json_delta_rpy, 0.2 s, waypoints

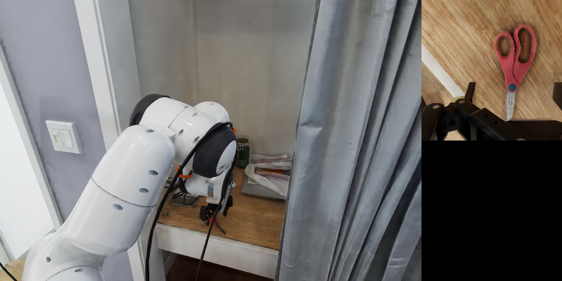R 589 114 23, 3 9 -100, 95 -33 0, 88. Camera -72 -339 771, 74 52 -43, 57 -82 -2

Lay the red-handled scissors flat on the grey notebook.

{"arm": {"position": {"x": 1.1, "y": -0.5, "z": -3.9}, "rotation": {"roll": 0.0, "pitch": 0.0, "yaw": -2.1}}}
